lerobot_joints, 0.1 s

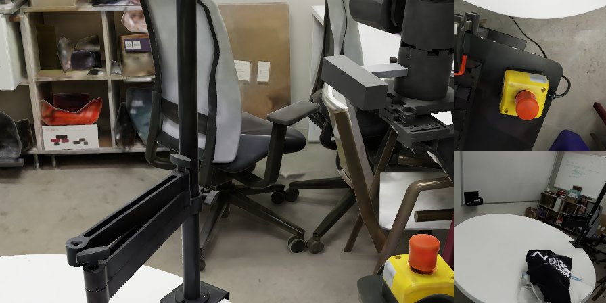R joints 11 90 85 -81 0 -75, 278 8 211, 7 0 -100, 99 -8 7, 74. Camera -263 527 523, 84 -38 -39, -42 -91 0
{"j1.pos": 10.6, "j2.pos": 89.9, "j3.pos": 84.9, "j4.pos": -80.9, "j5.pos": 0.5, "j6.pos": -74.5, "grip.pos": 100}

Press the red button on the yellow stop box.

{"j1.pos": 11.1, "j2.pos": 89.5, "j3.pos": 86.0, "j4.pos": -81.0, "j5.pos": 0.9, "j6.pos": -74.6, "grip.pos": 100}
